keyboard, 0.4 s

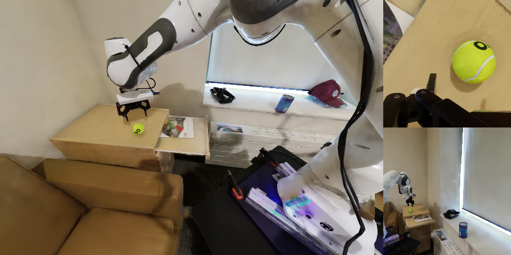R -268 392 533, -1 100 2, -84 0 -54, 90. Camera 499, 4 64 77, 100 -6 0

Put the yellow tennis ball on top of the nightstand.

> s1 x1
